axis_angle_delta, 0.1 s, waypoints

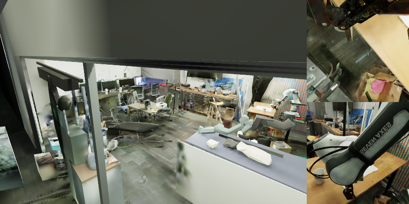R 351 182 58, -18 -41 -89, 76 -63 14, 85. Camera 66 5241 1471, 65 -70 -29, -73 -68 0

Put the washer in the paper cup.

position: -5.9 -0.1 -0.6; rotation: 0.17 0.02 -0.99 28.9; gripper: 8.4
